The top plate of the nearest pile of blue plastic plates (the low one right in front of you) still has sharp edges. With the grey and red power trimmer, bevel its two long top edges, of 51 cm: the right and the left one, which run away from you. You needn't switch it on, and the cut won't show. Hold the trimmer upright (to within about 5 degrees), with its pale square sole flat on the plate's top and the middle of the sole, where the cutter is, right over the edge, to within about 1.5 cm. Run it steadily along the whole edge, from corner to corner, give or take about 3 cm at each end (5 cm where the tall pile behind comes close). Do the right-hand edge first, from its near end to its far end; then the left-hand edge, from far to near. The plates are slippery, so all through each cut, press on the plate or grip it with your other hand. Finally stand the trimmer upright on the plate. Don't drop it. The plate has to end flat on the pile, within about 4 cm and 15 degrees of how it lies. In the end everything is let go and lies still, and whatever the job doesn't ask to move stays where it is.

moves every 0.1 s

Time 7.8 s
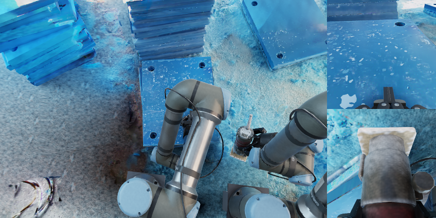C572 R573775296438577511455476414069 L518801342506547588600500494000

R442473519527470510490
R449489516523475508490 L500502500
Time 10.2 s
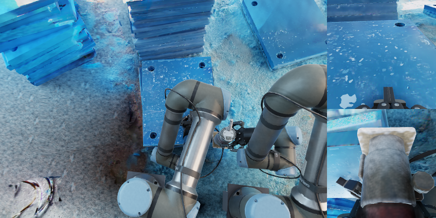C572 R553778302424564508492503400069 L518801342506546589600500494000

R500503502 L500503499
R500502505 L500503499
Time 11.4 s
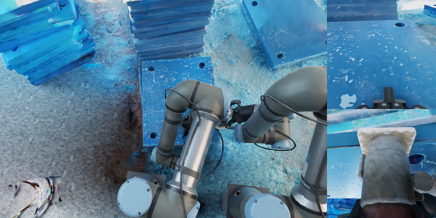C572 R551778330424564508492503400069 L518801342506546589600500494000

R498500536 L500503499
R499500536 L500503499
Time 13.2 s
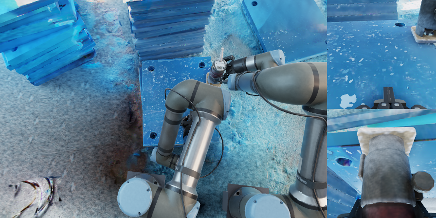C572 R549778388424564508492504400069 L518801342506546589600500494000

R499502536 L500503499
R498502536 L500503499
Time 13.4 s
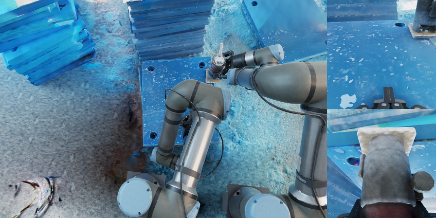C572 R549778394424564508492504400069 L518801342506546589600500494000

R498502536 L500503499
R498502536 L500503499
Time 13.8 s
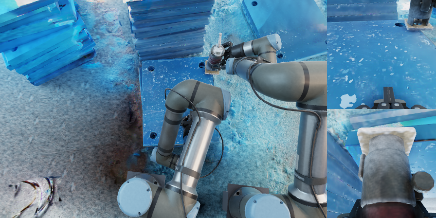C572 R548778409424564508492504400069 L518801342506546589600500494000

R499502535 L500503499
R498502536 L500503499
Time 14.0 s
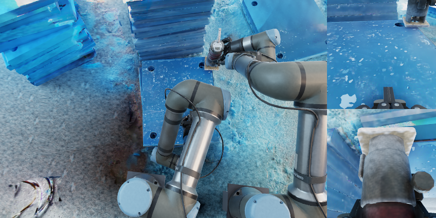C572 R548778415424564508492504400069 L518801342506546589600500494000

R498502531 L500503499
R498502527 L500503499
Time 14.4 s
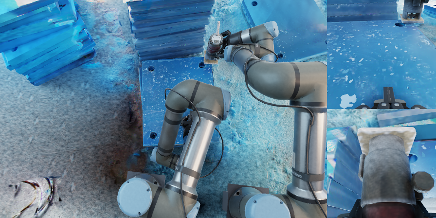C572 R547778424424564508492504400069 L518801342506546589600500494000

R500502504 L500503499
R500502502 L500503499
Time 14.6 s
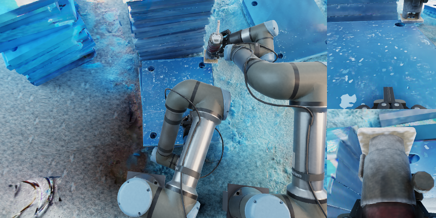C572 R547778425424564508492503400069 L518801342506546589600500494000

R500502500 L500503499
L500503499
L500503499
R500502500 L500503499
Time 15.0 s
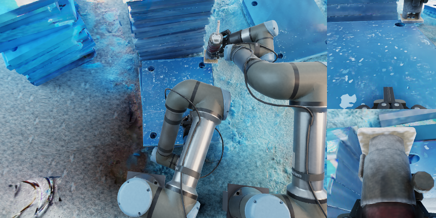C572 R547778425424564508492503400069 L518801342506546589600500494000

L500503499
L500503499
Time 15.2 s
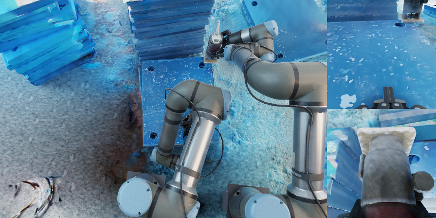C572 R547778425424564508492503400069 L518801342506546589600500494000

L500503499
L500503499
L500503499
L500503499
L500503499
R499494499 L500503499
R498489499 L500503499
R483482495497498497490 L500503499
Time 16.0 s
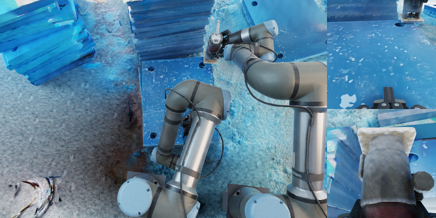C572 R547777425424565508492502400069 L518801342506546589600500494000

R469478493495497494490 L500503499
R447479488493496489490 L500503499
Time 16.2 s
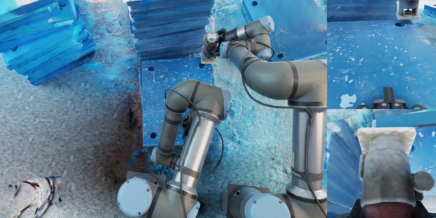C572 R540773423427568503494499400069 L518801342506546589600500494000

R437483486492496486490 L500503499
R430481484493496484490 L500503499
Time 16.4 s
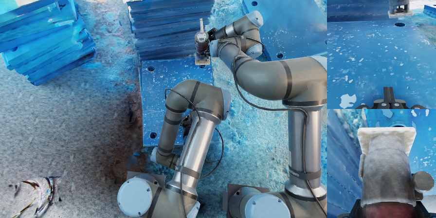C572 R528771420434575498497494400069 L518801342506546589600500494000

R430478484494497484490 L500503499
R432474485497499485490 L500503499
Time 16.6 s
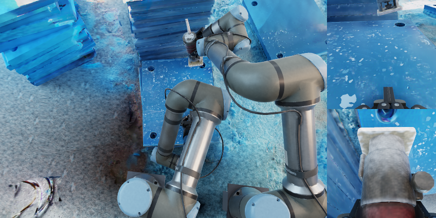C572 R519768418440580495498491400069 L518801342506546589600500494000

R431474486498500485490 L500503499
R432475486500502486490 L500503499
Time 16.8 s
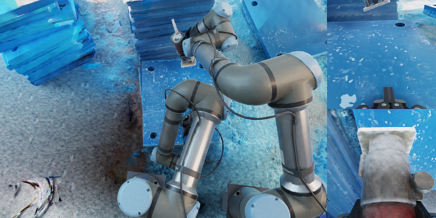C572 R503763414450586493497490401069 L518801342506546589600500494000

R431476486501504486490 L500503499
R430480486503507487490 L500503499
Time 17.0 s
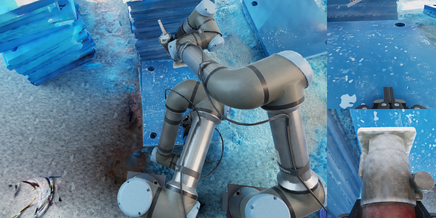C572 R491760412457590495493491401069 L518801342506546589600500494000

R429485486504509487490 L500503499
R429495486506513489490 L500503499
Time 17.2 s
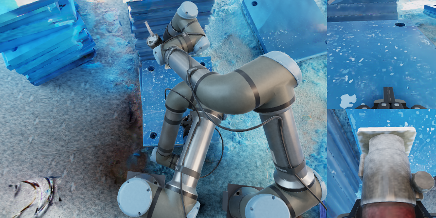C572 R478758409465594499486494401069 L518801342506546589600500494000

R429502487506517490490 L500503499
R432512490507523492490 L500503499
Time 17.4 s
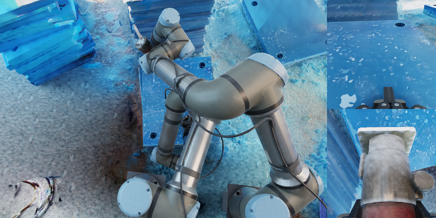C572 R465759406471595507475499403069 L518801342506546589600500494000

R436520492507528494490 L500503499
R449528500509534499490 L500503499
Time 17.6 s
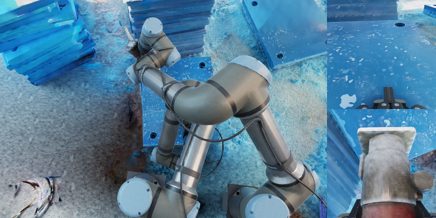C572 R454763405476596516458504410069 L518801342506546589600500494000

R458528507511537503490 L500503499
R476523519515539508490 L500503499
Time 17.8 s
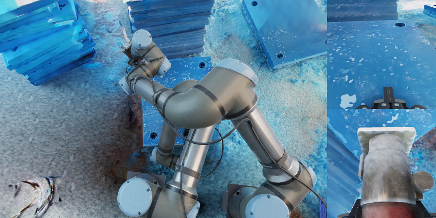C572 R448767406478594525442508419069 L518801342506546589600500494000

R486517525517538511490 L500503499
R499509533520536515490 L500503499
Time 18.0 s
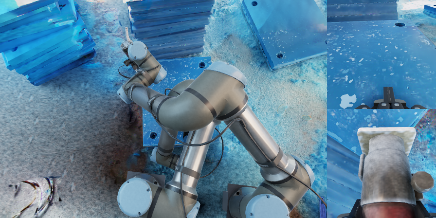C572 R445771412481588543420512441069 L518801342506546589600500494000

R504507535520534517490 L500503499
R509507532518528517490 L500503499
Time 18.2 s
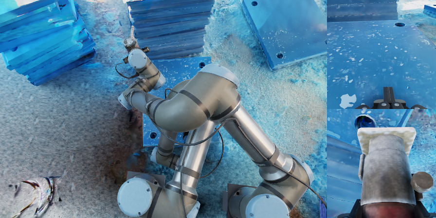C572 R445772418482580558409509460069 L518801342506546589600500494000

R510507529516523517490 L500503499
R508508520511514512490 L500503499
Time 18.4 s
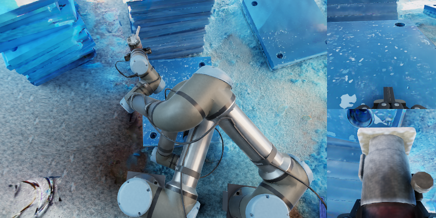C572 R447774423483572567404502473069 L518801342506546589600500494000

R505509513507508508490 L500503499
R503506505503503502490 L500503499
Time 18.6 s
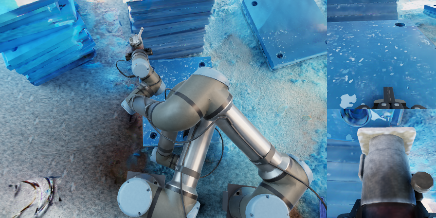C572 R447776424483569570403499477069 L518801342506546589600500494000

R502502503 L500503499
R502498502 L500503499
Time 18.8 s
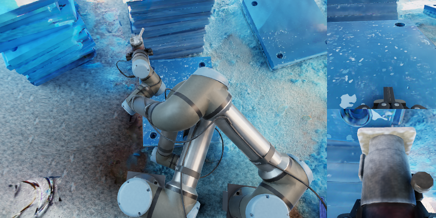C572 R448776425483569571403499478069 L518801342506546589600500494000

L500503499
R500498501 L500503499
L500503499
L500503499
L500503499
L500503499
L500503499
L500503499
L500503499
L500503499
R500502499 L500503499
R500504498501499500490 L500503499
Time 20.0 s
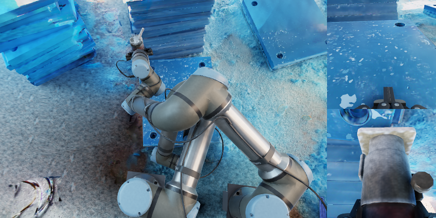C572 R448776425483568571403499478069 L518801342506546589600500494000

R500504498 L500503499
R501506498 L500503499
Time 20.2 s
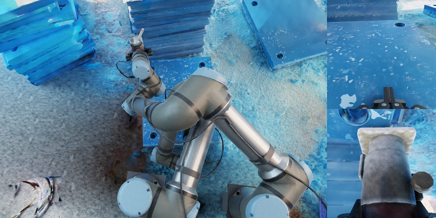C572 R448776425483567572403499477069 L518801342506546589600500494000

R501504496500501500490 L500503499
R501504493500502500490 L500503499
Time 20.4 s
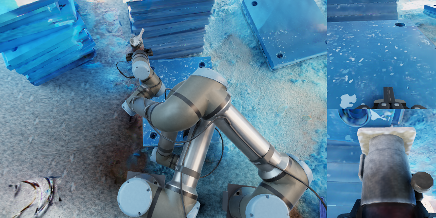C572 R448777424483567572403499477069 L518801342506546589600500494000

R502503486500505500490 L500503499
R502501482500507500490 L500503499
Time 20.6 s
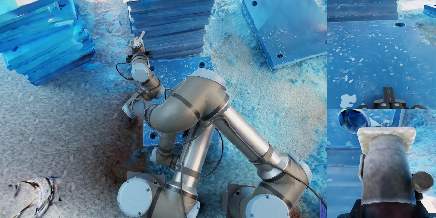C572 R448778421485567572402499481069 L518801342506546589600500494000

R503498474500511500490 L500503499
R503499470500512499490 L500503499
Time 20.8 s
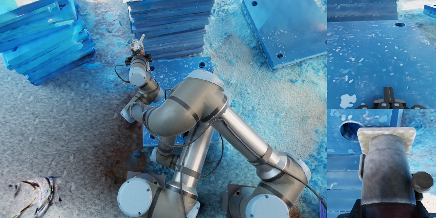C572 R449778417490567573401499488069 L518801342506546589600500494000

R503499466500514499490 L500503499
R503499466500514499490 L500503499
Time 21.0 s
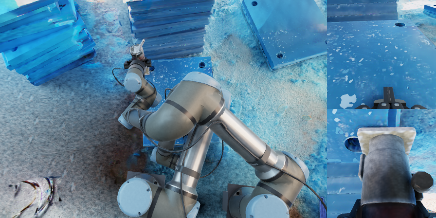C572 R449778411497567574400500496069 L518801342506546589600500494000

R503499465500514499490 L500503499
R503499465500514499490 L500503499
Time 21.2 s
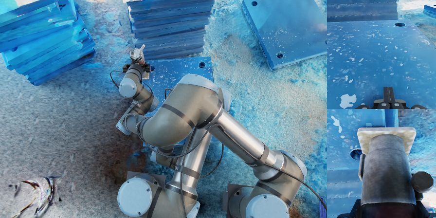C572 R449778404504567574400501505069 L518801342506546589600500494000

R503499465500514499490 L500503499
R504499465500514500490 L500503499
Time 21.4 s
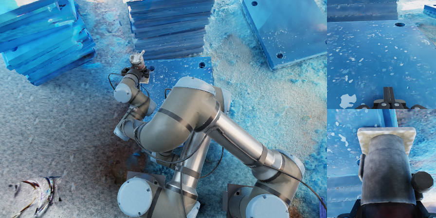C572 R450778398511567573401501514069 L518801342506546589600500494000

R504499465500514500490 L500503499
R504499465500514499490 L500503499
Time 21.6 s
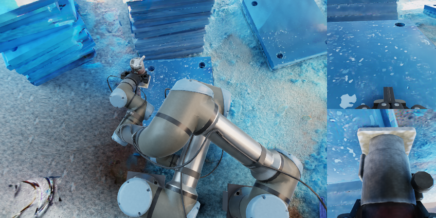C572 R450778392517567572403501523069 L518801342506546589600500494000

R504499466500514499490 L500503499
R504499465500514499490 L500503499
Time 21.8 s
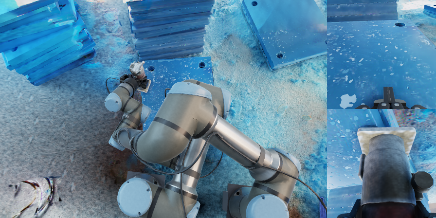C572 R451778386524567570405501531069 L518801342506546589600500494000

R504499465500514499490 L500503499
R504499465500514499490 L500503499
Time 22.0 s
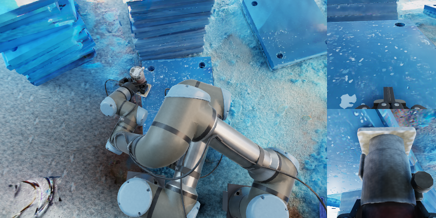C572 R451778381529567568407501537069 L518801342506546589600500494000

R504499465500513499490 L500503499
R504499465500514499490 L500503499
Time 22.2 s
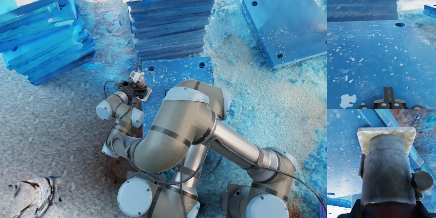C572 R452778375534567566411501545069 L518801342506546589600500494000

R504499464499514499490 L500503499
R503499465500514499490 L500503499
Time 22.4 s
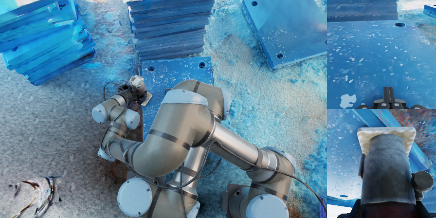C572 R453778366542567561416502555069 L518801342506546589600500494000

R503499465500513499490 L500503499
R503499465500514499490 L500503499
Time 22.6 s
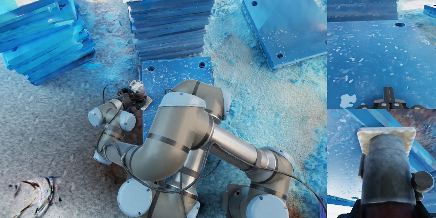C572 R453778360547567558421502562069 L518801342506546589600500494000

R503499465500514499490 L500503499
R503499464500514499490 L500503499
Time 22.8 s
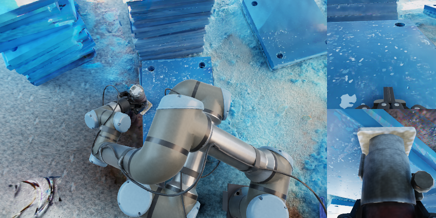C572 R453778356551567554426503567069 L518801342506546589600500494000

R503500464500513499490 L500503499
R504500464499514499490 L500503499
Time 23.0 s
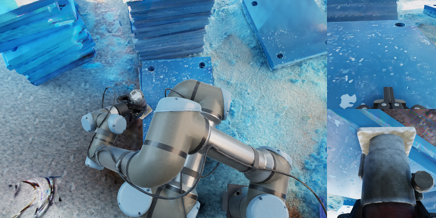C572 R454778347557566549433503574069 L518801342506546589600500494000

R504500465500514499490 L500503499
R504500464500514499490 L500503499
